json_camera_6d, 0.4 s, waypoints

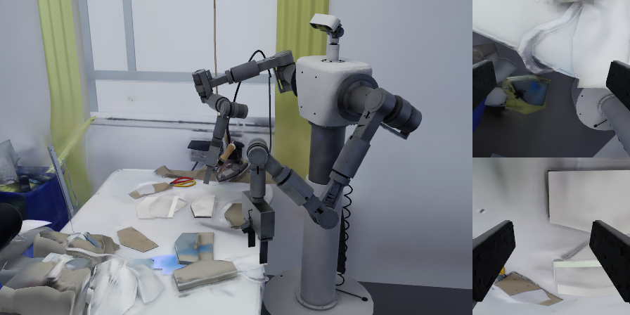R -124 87 2035, -25 91 34, -4 34 -94, 60. L 66 292 1486, 1 94 34, -31 -32 89, 94. Camera 872, 0 -94 -34
{"right": {"position": [-0.124, 0.087, 2.035], "rotation": [0.967, 0.250, 0.046, -0.043, 0.339, -0.940], "gripper": 0.060}, "left": {"position": [0.066, 0.292, 1.486], "rotation": [-0.950, 0.115, -0.292, -0.313, -0.319, 0.895], "gripper": 0.094}}

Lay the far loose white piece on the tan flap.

{"right": {"position": [-0.125, 0.033, 2.020], "rotation": [0.966, 0.255, 0.048, -0.043, 0.338, -0.940], "gripper": 0.060}, "left": {"position": [0.067, 0.294, 1.487], "rotation": [-0.950, 0.117, -0.291, -0.313, -0.319, 0.895], "gripper": 0.094}}
